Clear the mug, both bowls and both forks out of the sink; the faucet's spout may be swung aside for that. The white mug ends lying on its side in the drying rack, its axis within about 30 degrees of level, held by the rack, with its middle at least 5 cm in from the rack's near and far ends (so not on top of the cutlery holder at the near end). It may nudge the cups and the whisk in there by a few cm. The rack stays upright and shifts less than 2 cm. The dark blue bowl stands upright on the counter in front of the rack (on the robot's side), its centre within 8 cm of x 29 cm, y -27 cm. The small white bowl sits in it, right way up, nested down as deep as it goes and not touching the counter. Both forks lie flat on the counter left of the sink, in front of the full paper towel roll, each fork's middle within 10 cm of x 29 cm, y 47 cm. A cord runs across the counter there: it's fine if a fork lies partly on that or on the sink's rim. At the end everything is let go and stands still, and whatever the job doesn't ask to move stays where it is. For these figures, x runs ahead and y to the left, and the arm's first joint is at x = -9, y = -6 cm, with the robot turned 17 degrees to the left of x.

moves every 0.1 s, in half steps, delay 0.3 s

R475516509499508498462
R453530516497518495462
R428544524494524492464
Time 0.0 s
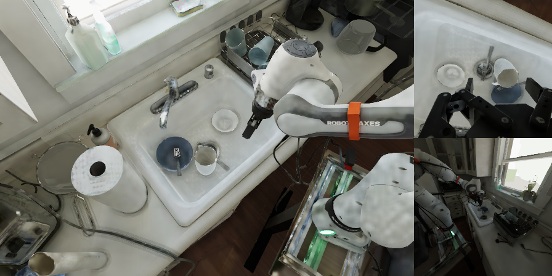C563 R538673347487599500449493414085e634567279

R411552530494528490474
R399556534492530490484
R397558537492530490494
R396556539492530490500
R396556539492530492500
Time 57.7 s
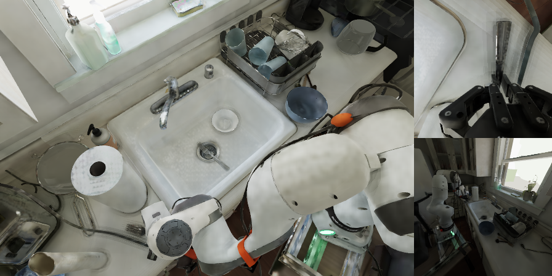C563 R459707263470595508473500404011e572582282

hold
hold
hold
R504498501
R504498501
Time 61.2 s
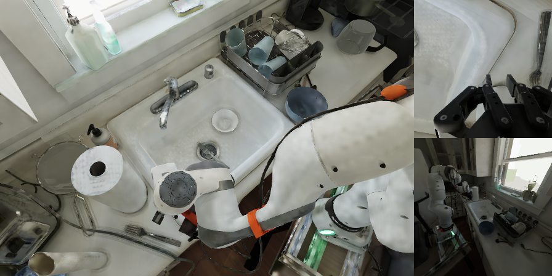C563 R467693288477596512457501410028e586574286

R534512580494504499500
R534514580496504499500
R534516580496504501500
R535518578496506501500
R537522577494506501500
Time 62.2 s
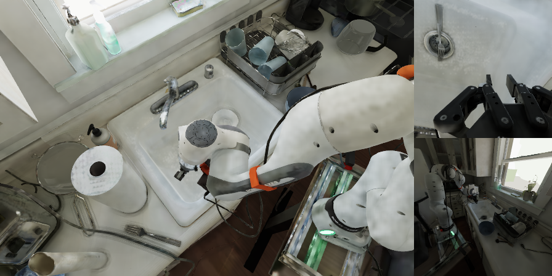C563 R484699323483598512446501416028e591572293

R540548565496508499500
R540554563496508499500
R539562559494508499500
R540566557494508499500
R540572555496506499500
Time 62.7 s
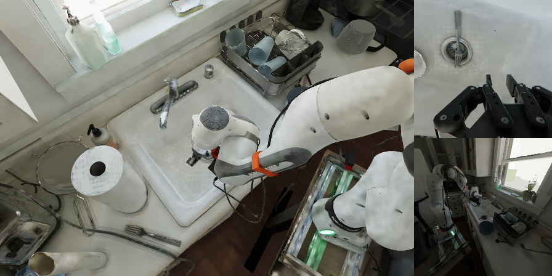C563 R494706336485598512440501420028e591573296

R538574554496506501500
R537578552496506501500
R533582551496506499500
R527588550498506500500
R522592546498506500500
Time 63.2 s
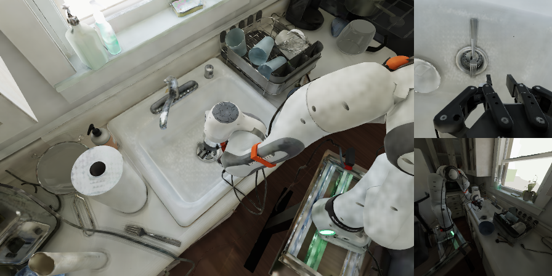C563 R504717345488599511435501424028e588575301

R509572533
R501570529
R493566527
R489564528
R486552525
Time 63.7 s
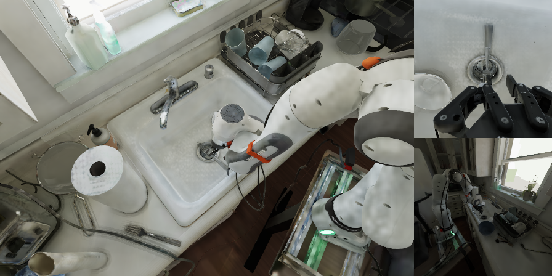C563 R511730351490599511432501427028e582580307

R482548524
R478544522
R478542522
R478540522
R480538522
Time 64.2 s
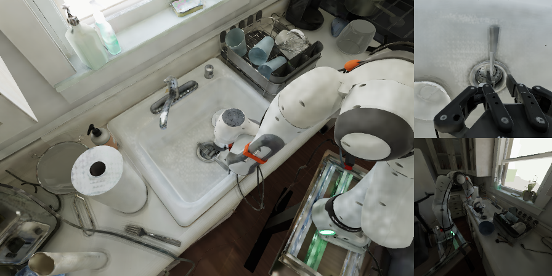C563 R512737353490599511432501427028e578584310

R481538520
R481536520
R481536520
R481530520
R483524519
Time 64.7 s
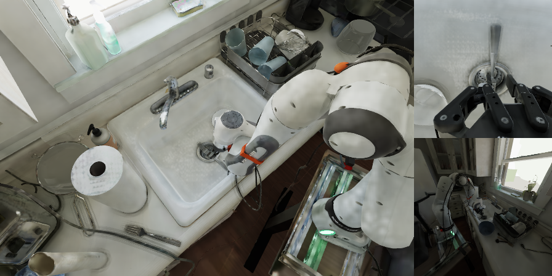C563 R512741353490599510432501427028e575587312

R483518519
R484516517
R484514517
R484514517
R487514513
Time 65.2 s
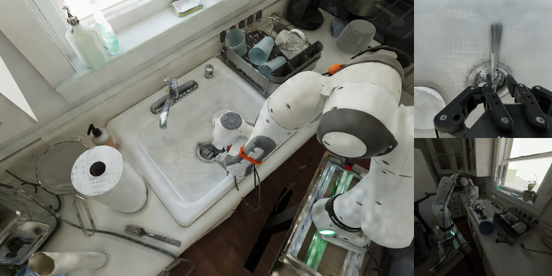C563 R512743354490599510432501427028e573589313

R489512510
R493508502
R496502499
R499498496
R499496496
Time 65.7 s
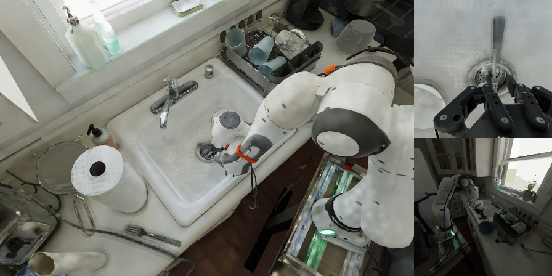C563 R510745356489599511432501426028e572590314

R501496496
R501496496
R501496496
R503496497
R502496499
R502496499
R502496499
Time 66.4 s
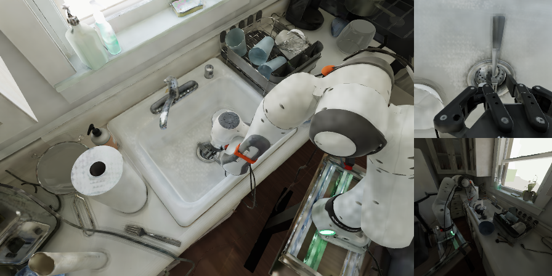C563 R509746356489599510432500426028e571591315

R500518502
R497536503
R495550505500502500500
R495548505
R492550508
R489546510
R487544511
R487540511
R487538509
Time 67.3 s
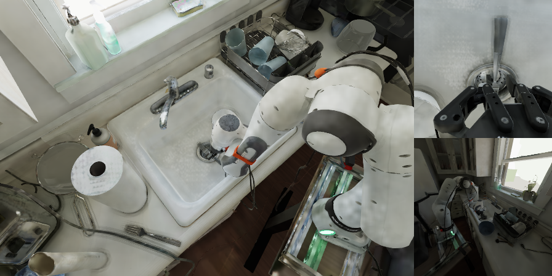C563 R510751356489599510432500427028e569594316

R489536510
R490536508
R490534508
R492528508
R492522506
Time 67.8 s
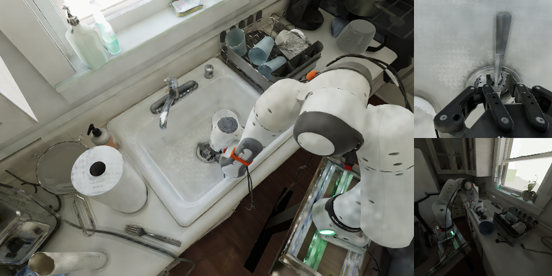C563 R509755357489599510432500427028e566598318

R492518506
R493514504
R495514505
R495514505
R495514503
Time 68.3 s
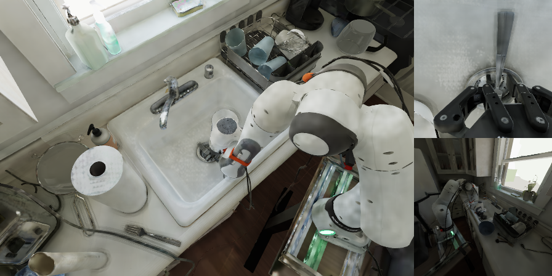C563 R508757357489599510432500427028e565600319

R497510503
R498506501
R500504500
R502502499
R503502497
R505502497
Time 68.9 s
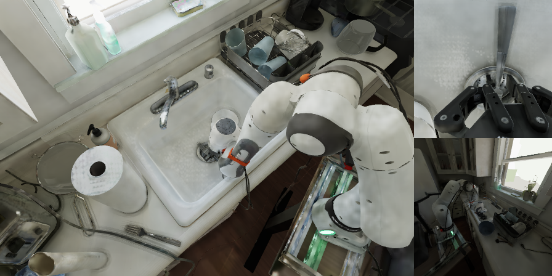C563 R507759358489599511432500427028e564601319

R505502497
R505502497
R505502497
R505502497
R505502497
R505502497500502500473
R505502497500502500473
R503500497500502500476
R505500497500502500485
R504500499500502500490
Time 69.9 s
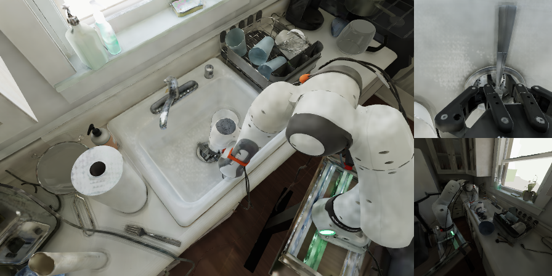C563 R507759358488599511432500427015e564601319

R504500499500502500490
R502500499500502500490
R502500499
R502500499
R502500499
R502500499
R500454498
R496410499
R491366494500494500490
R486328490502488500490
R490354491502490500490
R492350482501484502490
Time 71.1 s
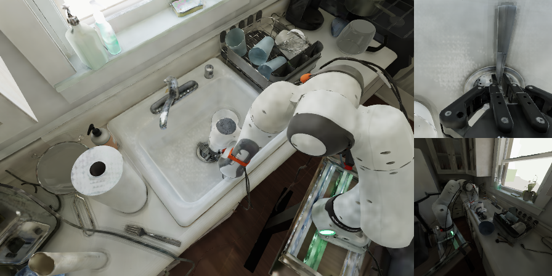C563 R507755358488599511431500427011e567598317

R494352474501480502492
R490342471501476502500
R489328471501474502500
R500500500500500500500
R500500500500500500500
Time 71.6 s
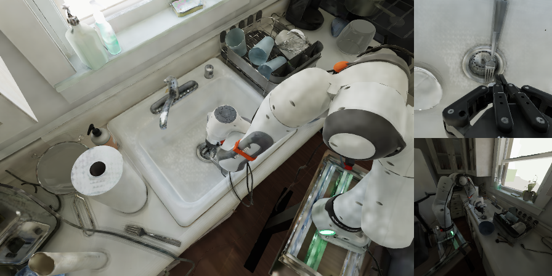C563 R503732355486598511436499423001e576585311

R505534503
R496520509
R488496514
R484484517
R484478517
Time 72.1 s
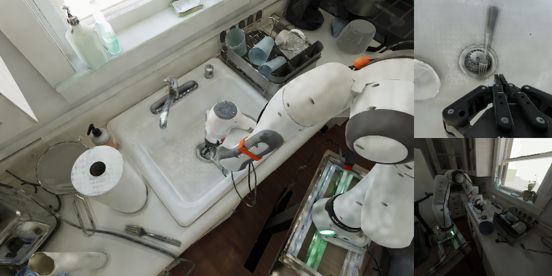C563 R504729352487599509438499421001e580581308

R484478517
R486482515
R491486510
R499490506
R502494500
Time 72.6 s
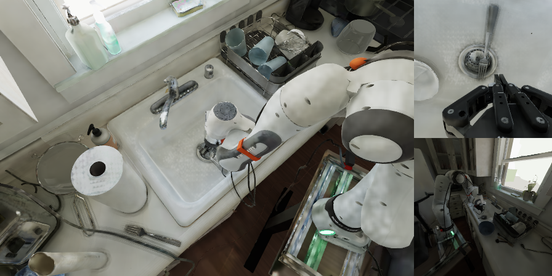C563 R502728353486599510438499421001e580582308

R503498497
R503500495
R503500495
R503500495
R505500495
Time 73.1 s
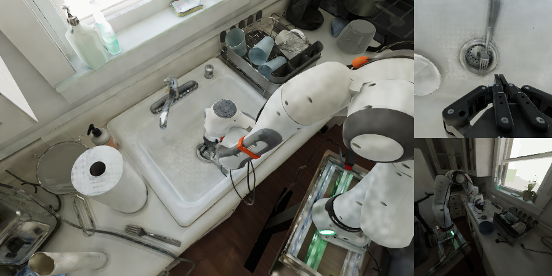C563 R501726354485598511438499421001e580582308

R505500497
R505500497
R505500497
R504500499
hold
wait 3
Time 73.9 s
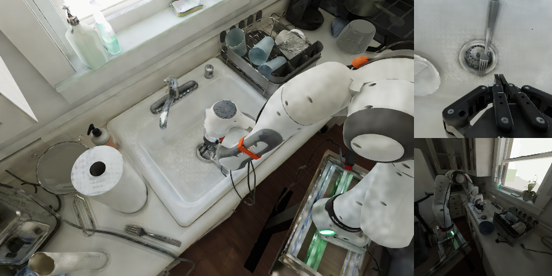C563 R501727354485598510438499421001e580581308

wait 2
R513522497500512500527
R528542494500522498527
R526540496500520498524
R520552501504516501515
R509556506503514503505
R504560509505512503500
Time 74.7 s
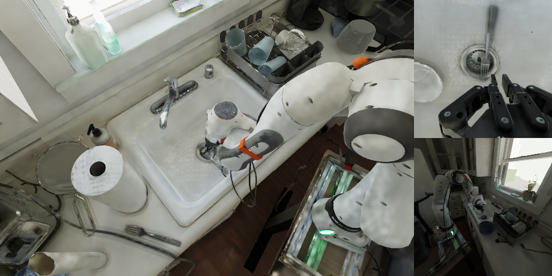C563 R505729352488599510433499426022e580582308

R499550512503508503500
R493546513505504503500
R488540514
R486536517
R486536517
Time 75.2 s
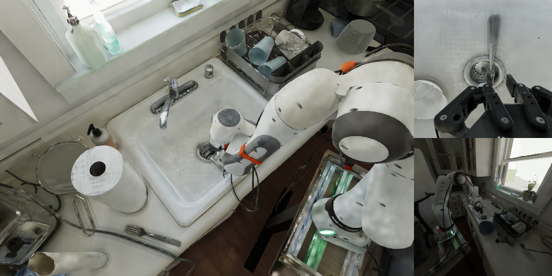C563 R508736351489599510428499430028e577584309

R483534519
R481534518
R481534520
R481532520
R481526520
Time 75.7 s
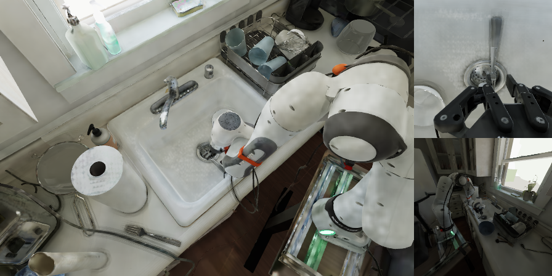C563 R509740351489599510428499430028e574587311

R481520518
R481516518
R483514519
R484514517
R486514515
